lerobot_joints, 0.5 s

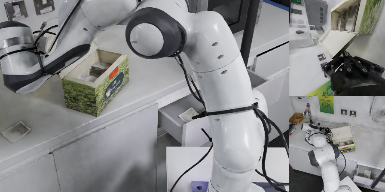R joints -19 26 5 -92 -62 104 27, 370 591 177, 81 -23 -55, -52 18 -84, 0. Camera -651 217 784, 81 2 -59, 3 -100 0
{"j1.pos": -19.1, "j2.pos": 25.9, "j3.pos": 4.8, "j4.pos": -92.4, "j5.pos": -61.5, "j6.pos": 104.0, "j7.pos": 27.0, "grip.pos": 0}

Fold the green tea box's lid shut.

{"j1.pos": -19.5, "j2.pos": 8.8, "j3.pos": 5.5, "j4.pos": -111.1, "j5.pos": -58.7, "j6.pos": 105.1, "j7.pos": 26.5, "grip.pos": 0}
